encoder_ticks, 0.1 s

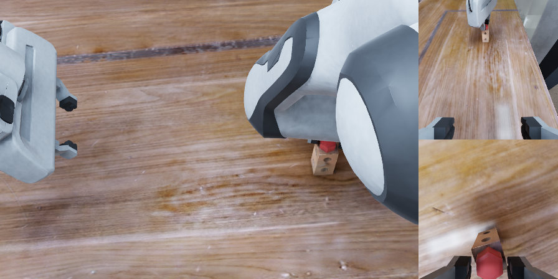R joints 27 23 -21 -135 22 156 53, 502 -219 80, 0 1 -100, -34 -94 -1, 31. L joints 74 31 -77 -139 -9 148 142, 490 144 190, 0 -57 -82, -100 0 0, 61. Camera -19 16 893, 55 -6 -83, -11 -99 0
2358,2313,1808,507,2293,3823,2646,31,2886,2400,1178,461,1944,3728,3662,61

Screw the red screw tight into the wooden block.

2359,2314,1807,500,2284,3830,2653,59,2886,2400,1178,461,1944,3728,3662,60
